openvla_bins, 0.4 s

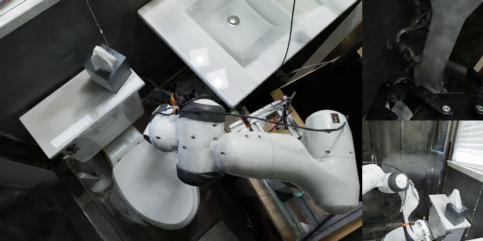R 22 -158 1291, 42 -69 58, 91 33 -26, 89. Camera 1040, 0 -28 -96

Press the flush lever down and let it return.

111 156 113 115 119 137 255
